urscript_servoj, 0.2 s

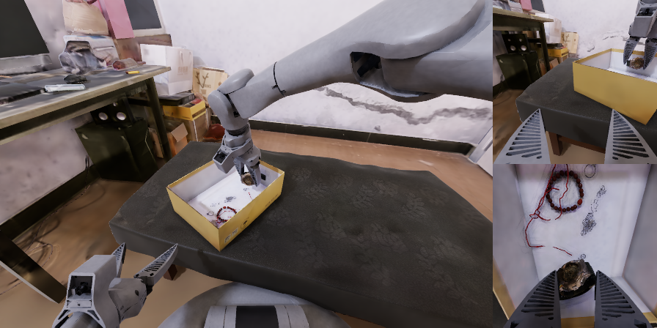R joints 62 2 -128 -73 24 -18 63, 602 11 75, 28 -16 -95, 66 74 7, 67. L joints 127 -17 -7 -162 6 17 -19, 323 265 74, 91 1 -41, 0 -100 -2, 119. Base. Camera 42 24 538, 81 0 -58, 0 -100 0
servoj([1.0826, 0.0316, -2.2294, -1.2753, 0.4143, -0.3196, 1.1028]) # right
rq_move(113) # right
servoj([2.2170, -0.2935, -0.1245, -2.8300, 0.0971, 0.2952, -0.3317]) # left
rq_move(2) # left
set_base([0.000, 0.000, 0.0000])

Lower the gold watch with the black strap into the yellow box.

servoj([1.0502, 0.0779, -2.2448, -1.2344, 0.4022, -0.3294, 1.1127]) # right
rq_move(124) # right
